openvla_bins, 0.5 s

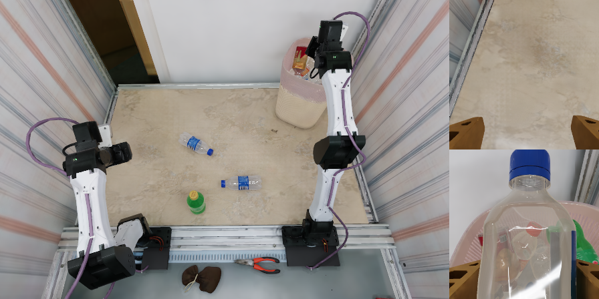R 354 -361 875, 31 -49 81, 90 42 -10, 54. L -373 16 828, -16 -6 98, 95 -27 14, 63. Camera 962, -1 -49 -87

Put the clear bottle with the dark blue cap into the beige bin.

130 124 170 125 132 126 135 128 128 128 128 128 128 176
